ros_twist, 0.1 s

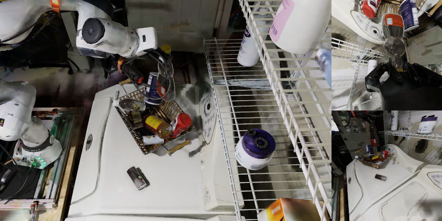R 576 126 392, 59 47 -66, -63 78 0, 32. Camera 553 -602 1022, 2 60 -80, 100 -2 0

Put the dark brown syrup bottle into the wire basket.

twist: {linear: {x: -0.003, y: 0.001, z: -0.139}, angular: {x: 0.00, y: 0.00, z: 0.00}}
gripper: {position: 0.000}
